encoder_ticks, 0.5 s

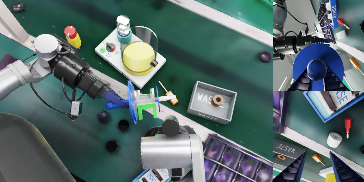R joints -31 -18 37 -112 -19 97 90, 358 -40 73, 27 8 -96, -77 62 -16, 59. L joints 3 25 3 -90 112 77 -59, 293 101 143, 24 -96 -13, 29 20 -94, 22. Camera 188 -68 869, 21 24 -95, 75 -66 0
1692,1840,2468,777,1832,3147,3077,59,2086,2334,2082,1028,3327,2921,1372,22

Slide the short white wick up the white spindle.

1769,1853,2499,690,1870,3171,3278,61,2086,2334,2082,1028,3327,2921,1372,0
